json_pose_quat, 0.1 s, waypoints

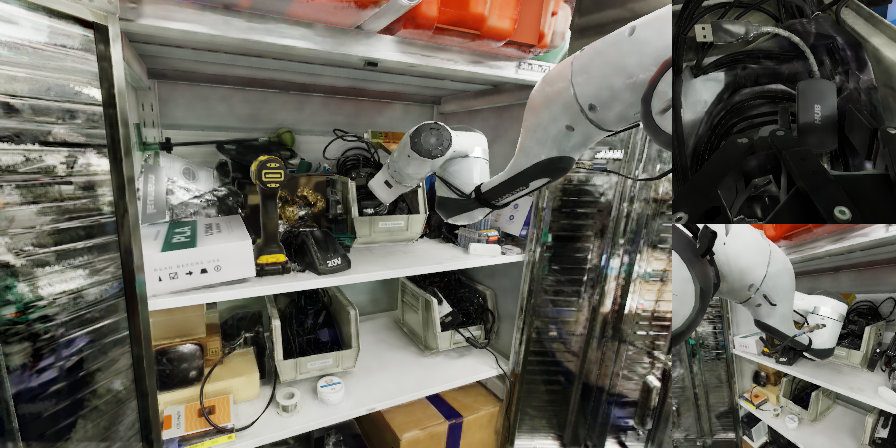R 902 -98 139, 86 -35 -36, -40 -92 -4, 45. Camera 152 433 240, 87 -44 -21, -45 -89 2
{"arm": {"position": [0.902, -0.098, 0.139], "rotation": [0.096, 0.806, -0.179, 0.556], "gripper": 0.045}}

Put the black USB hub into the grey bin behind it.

{"arm": {"position": [0.877, -0.088, 0.154], "rotation": [0.100, 0.806, -0.178, 0.556], "gripper": 0.052}}
